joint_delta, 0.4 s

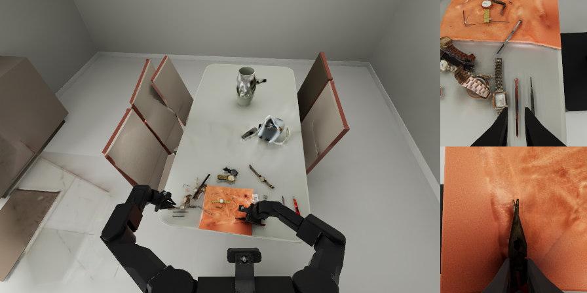R joints -42 31 65 -84 -47 35 54, 402 -66 20, 5 45 -89, 99 -14 -2, 16. L joints 61 -48 -73 51 -12 -73 47, 455 340 83, -1 -73 -68, -100 3 -1, 16. Camera -53 43 1200, 64 3 -77, 1 -100 -3

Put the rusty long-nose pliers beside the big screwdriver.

R489512492469484490515484 L500500500500500500500501
